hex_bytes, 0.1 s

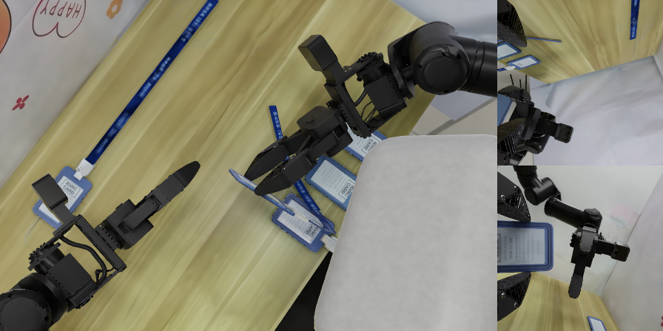R 5 793 93, -80 5 -60, -23 90 37, 68. L -87 817 125, 68 28 68, 35 -94 5, 92. Camera 1020, 0 99 15, 100 0 0

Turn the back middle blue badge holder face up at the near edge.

78781D7BB7B07BB8366348297C77EC827842794009
